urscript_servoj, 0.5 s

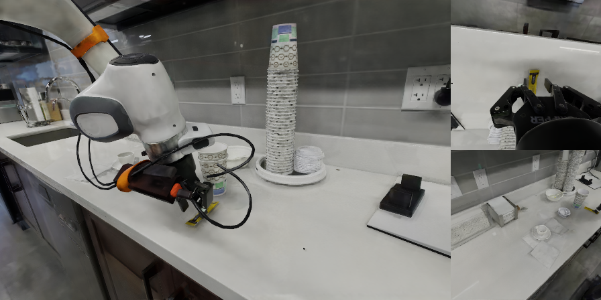R joints -24 4 -4 -147 36 163 -67, 435 -236 33, 27 5 -96, -10 99 2, 52. Camera 126 -581 332, 75 58 -32, 59 -81 -7
servoj([-0.4133, 0.0732, -0.0739, -2.5606, 0.6320, 2.8422, -1.1641])
rq_move(106)

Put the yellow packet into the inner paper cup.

servoj([-0.4125, 0.1397, -0.0512, -2.5502, 0.7159, 2.9158, -1.2470])
rq_move(105)
